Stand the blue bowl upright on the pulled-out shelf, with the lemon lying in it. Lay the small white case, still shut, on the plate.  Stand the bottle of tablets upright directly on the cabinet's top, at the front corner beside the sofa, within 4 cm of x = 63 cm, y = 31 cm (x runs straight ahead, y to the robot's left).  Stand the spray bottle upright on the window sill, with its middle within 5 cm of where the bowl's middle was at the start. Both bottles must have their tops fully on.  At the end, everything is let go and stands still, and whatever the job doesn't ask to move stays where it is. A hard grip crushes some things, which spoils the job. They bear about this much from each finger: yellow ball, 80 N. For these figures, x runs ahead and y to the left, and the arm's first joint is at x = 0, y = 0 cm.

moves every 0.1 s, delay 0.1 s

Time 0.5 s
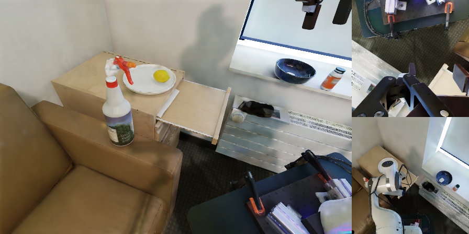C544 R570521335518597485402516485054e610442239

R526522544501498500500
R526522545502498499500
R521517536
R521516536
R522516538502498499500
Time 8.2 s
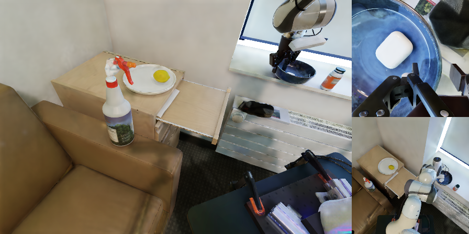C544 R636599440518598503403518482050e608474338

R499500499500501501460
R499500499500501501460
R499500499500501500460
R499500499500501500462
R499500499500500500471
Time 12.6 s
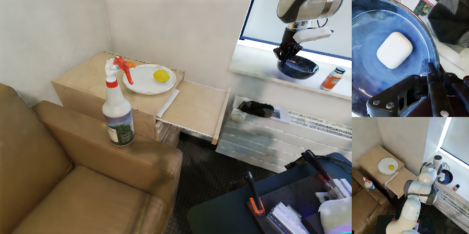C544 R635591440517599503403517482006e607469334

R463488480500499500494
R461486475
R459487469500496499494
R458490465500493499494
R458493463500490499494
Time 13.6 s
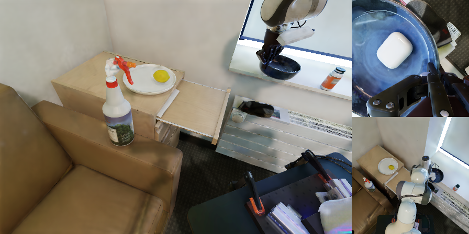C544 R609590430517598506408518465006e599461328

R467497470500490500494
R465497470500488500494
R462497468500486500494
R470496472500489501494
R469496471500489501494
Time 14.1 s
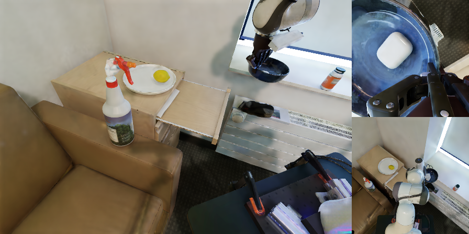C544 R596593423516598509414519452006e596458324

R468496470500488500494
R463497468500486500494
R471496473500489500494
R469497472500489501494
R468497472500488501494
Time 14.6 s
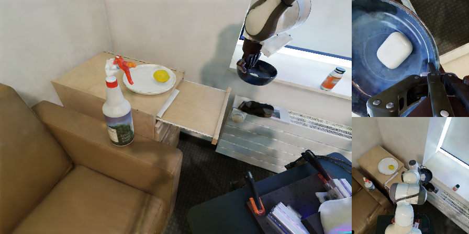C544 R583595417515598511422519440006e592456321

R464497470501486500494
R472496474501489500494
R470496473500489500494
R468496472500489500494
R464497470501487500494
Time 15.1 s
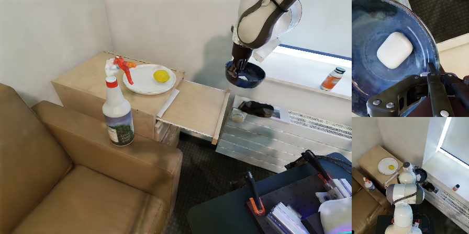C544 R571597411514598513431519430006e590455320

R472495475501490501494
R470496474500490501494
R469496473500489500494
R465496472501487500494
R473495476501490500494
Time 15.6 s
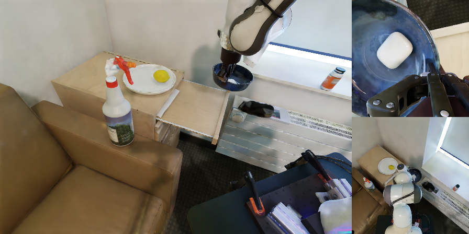C544 R557599404512598515443519420006e586455318

R471496475501489501494
R470497474501489500494
R465498472501487500494
R473497476500490500494
R472504477500490501494
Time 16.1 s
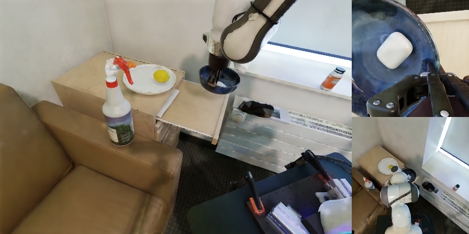C544 R546600397510598517455520413006e582455317

R472510478500489501494
R470516478500487501494
R473525480500491501494
R477529483500495501494
R483528488
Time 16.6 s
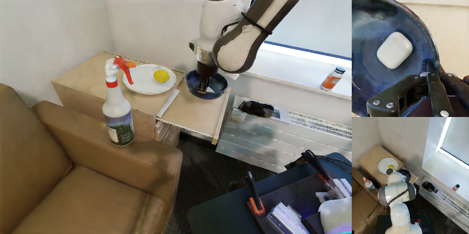C544 R534605389507598518470520407006e578457317

R488524494
R490519498
R492512501
R493509502
R494508502
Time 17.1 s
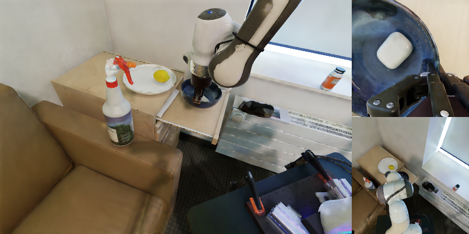C544 R530614386507598518472519406006e573461320

R495508501
R495509500
R496509499
R496509499
R496506500
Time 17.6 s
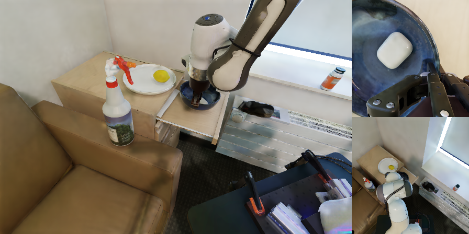C544 R530617386507598518472519406006e571464321

R496503501
R497500501
R497499501
R498499500
R498499499
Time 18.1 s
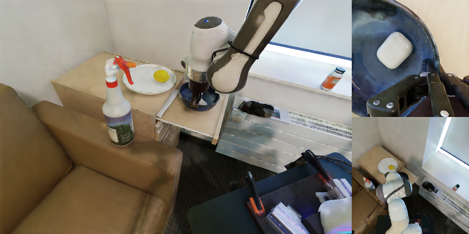C544 R529618386507598518471519406006e570465322

R498499499
hold
hold
hold
R500500500500500500526
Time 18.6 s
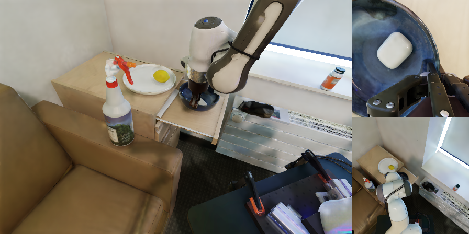C544 R528618386506598519469520407006e570465322

R500500500500500500526
R501500500500500500525
R503501498499500499516
R504503495499500499507
R504504494
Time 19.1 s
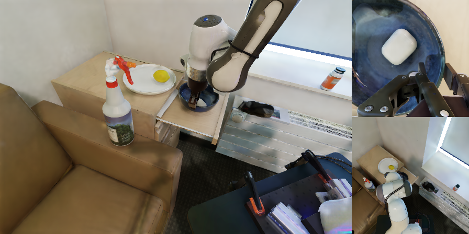C544 R528617388506598520469521407032e570464322

R504504494
R504504494
R503503496
R502502497
hold
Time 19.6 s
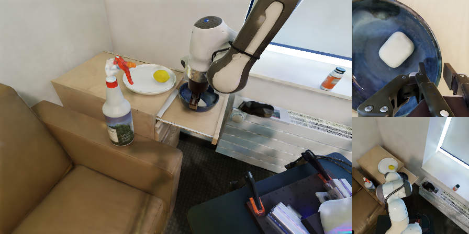C544 R528618386506598519469520407032e570464322

hold
R499490498
R499480497
R499471495499504503500
R499464493499509506500
R503465495498516510540
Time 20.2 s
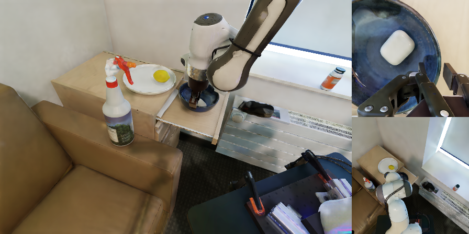C544 R528616386506598519469520407032e571463321

R508469497497520513540
R513478502497522515538
R516485507497523517528
R518492513498524518519
R519497516498524518510
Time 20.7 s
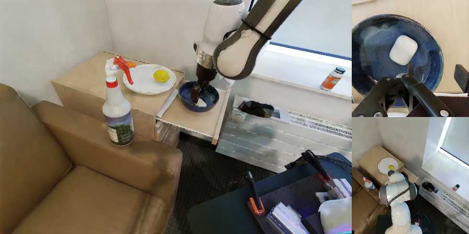C544 R530607388497598517448513416061e579457318

R513498512499517513500
R510500512499515512500
R506501512499514512500
R504502512499514512500
R503503511500511510500
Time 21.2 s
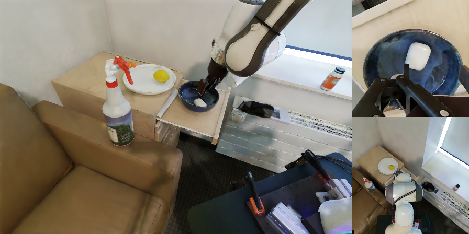C544 R538605393486597517427502431072e588457322

R503503510500509509500
R501503509500509509500
R500503509500509509500
R501503510500509508500
R502503510500509508500
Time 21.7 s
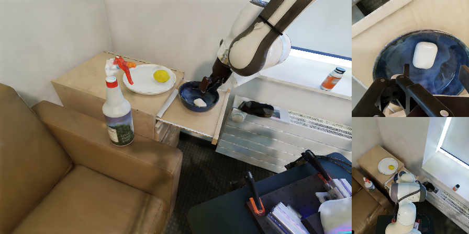C544 R541606395480596519421496439072e593458324

R501502509500508507500
R499501507500506506500
R497501506500504505500
R496500505501503504500
R495500504501503504500
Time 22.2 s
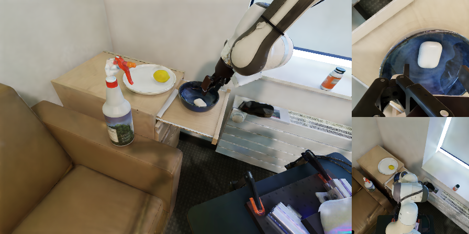C544 R543607397478596519418492444072e595459326

R495501504501502504500
R496501504501502504500
R497501503500502503500
R499501502
R500501502
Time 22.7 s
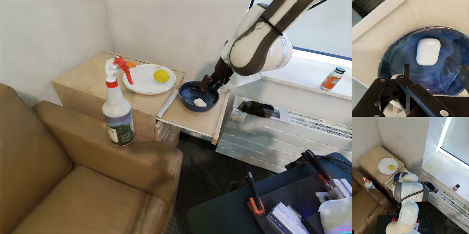C544 R541606397476595520416490446072e596460326

hold
hold
hold
hold
hold
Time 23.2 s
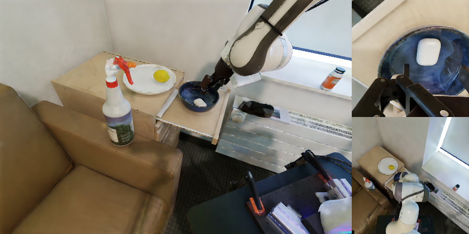C544 R541607398475595520416489446072e596460327

R496509503502501497500
R492518505503502495500
R487529507504503494500
R483534507503504494500
R483533509503505495500
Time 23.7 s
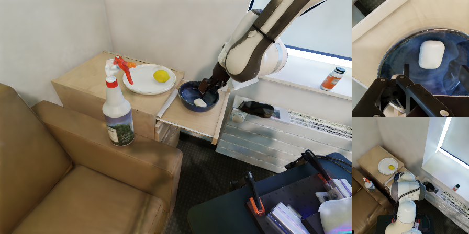C544 R540611398479595523416494446072e589462328

R488529511503505496500
R492523512503504497500
R496518512502504498500
R497514511502503499500
R498511510501503500500
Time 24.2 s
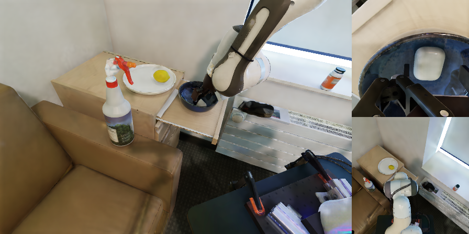C544 R536621399484595525415499447072e577470330

R498510509501503500500
R498509508501503500500
R497509507501503500500
R497508507
R497505506
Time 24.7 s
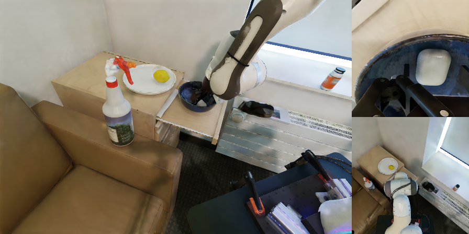C544 R536625401484595525415499447072e576473332

R498502505
R498500504
R499499504
R498499503
R499499502
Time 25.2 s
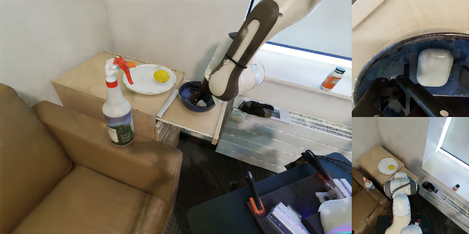C544 R536626402484595526414499449072e575475333

R500500501
hold
hold
hold
R500500499500499500460
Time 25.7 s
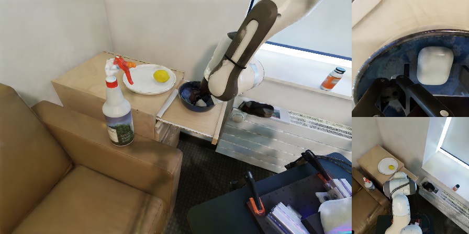C544 R535626402484595526413500450072e574475332

R500500499500499500460
R500500499500499500460
R500500499500499500460
R500500499500499500460
R500500499500499500460
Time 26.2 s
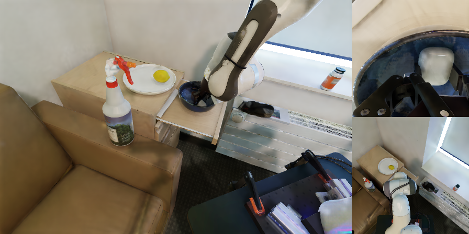C544 R536626402485595526413500450044e574475332

R500500499500499500460
R500500499500500500460
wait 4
R500493500
R500486500
R500472500
R500459500
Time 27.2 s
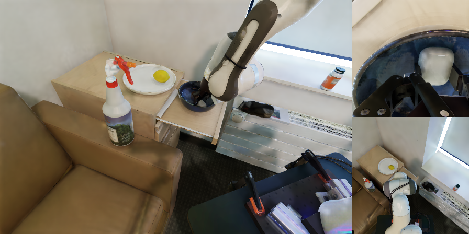C544 R535626402484595526414500449044e574475332

R501455498
R504456493
R506467490497500499490
R506478488497500498490
R506487488497500498490
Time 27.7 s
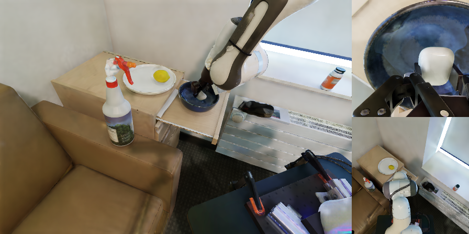C544 R534615405483594529414500450044e577468328

R505492489497500498490
R504493490497500498490
R504493492497500498490
R503492493
R502492495
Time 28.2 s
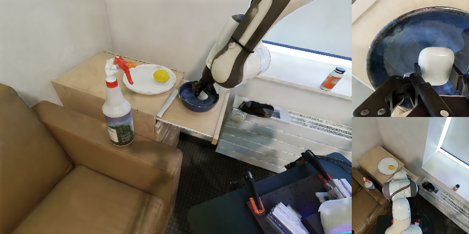C544 R535614403484595527414500449044e578466327

R501495497
R501498499
hold
R500503501
R500503501
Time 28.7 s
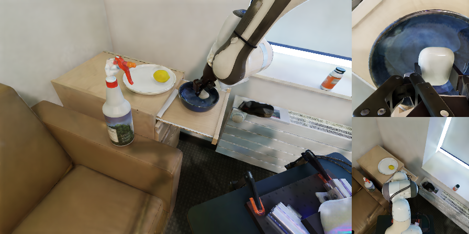C544 R536611402485595526414500449044e578464325

R499502502
R498502502
R498502502
R499502502
R499502502
R499502502
R497492503501497501490
R494482503501494501490
R486463507502487501490
R480446510503481500490
R471450514503479499490
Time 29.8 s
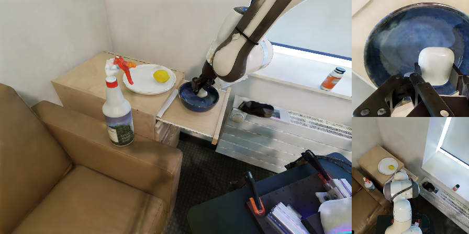C544 R532608403481595525417499444044e581463325

R465460515503480499490
R460475515503481498490
R467489511502485499490
R465498512502486499490
R462503515501485499490
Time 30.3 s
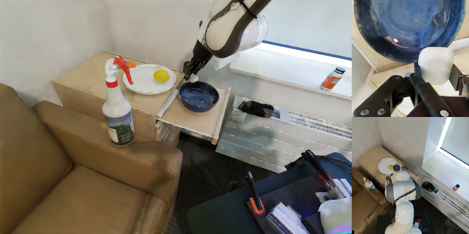C544 R520594407476594524430501428044e585459324

R456506519501484499490
R461506519501487500490
R459506520502487500490
R457507520502486500490
R452506521502484500490
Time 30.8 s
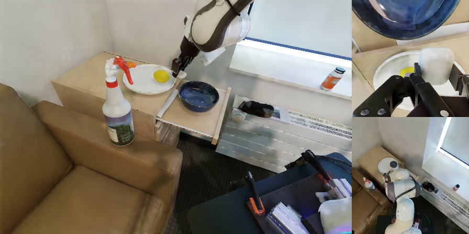C544 R507594411473594522442502419044e583465328

R457506518502486500490
R455506519502486500490
R453507519502485500490
R449506520502484500490
R456506518502487500490
